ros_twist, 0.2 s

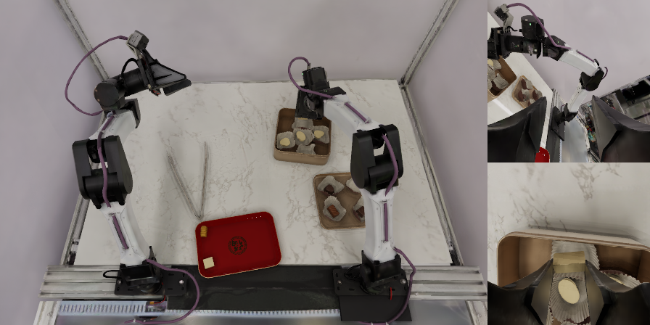R 542 -164 70, 62 5 -79, -7 -99 -11, 35. L 443 194 353, 26 -95 18, -50 3 87, 51. Camera -160 11 969, 49 3 -87, 1 -100 -3

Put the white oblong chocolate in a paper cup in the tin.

right_twist: {linear: {x: -0.005, y: -0.004, z: -0.037}, angular: {x: -0.02, y: 0.05, z: -0.02}}
right_gripper: {position: 0.029}
left_twist: {linear: {x: 0.000, y: 0.000, z: 0.000}, angular: {x: 0.00, y: 0.00, z: 0.00}}
left_gripper: {position: 0.052}
